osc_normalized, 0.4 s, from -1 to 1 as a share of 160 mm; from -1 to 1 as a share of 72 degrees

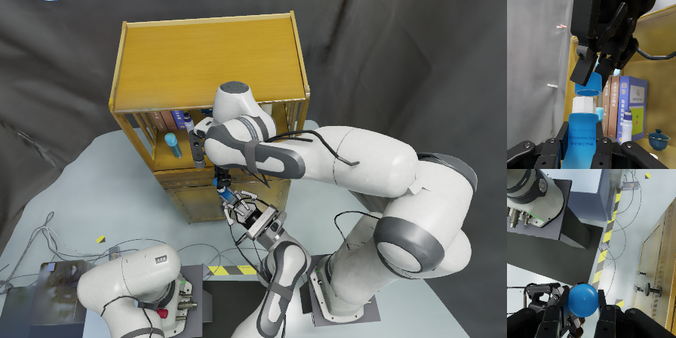R 274 76 210, -23 23 -94, 96 19 -19, 34. L 256 63 147, 70 68 23, 68 -73 8, 32. Camera -138 -15 1081, 46 -2 -89, -8 -100 -2

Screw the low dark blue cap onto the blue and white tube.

[-0.011, 0.006, -0.057, 0.000, 0.000, 0.000, 1.00, 0.000, 0.000, 0.000, 0.000, 0.000, 0.000, 0.99]
